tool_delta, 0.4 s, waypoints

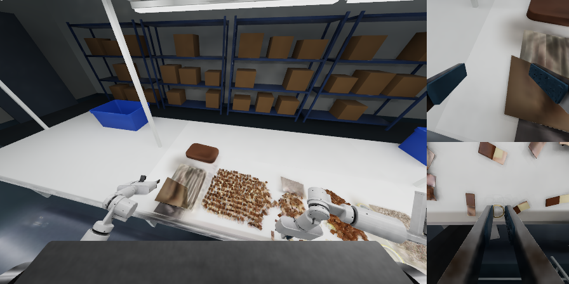R 384 789 176, 0 100 0, 98 0 -21, 17. L -415 701 451, -2 69 73, 100 3 0, 94. Base. Camera 830, 0 63 78, 100 0 0

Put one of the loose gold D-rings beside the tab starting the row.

R494485527500500514494 L500500500 B500500501
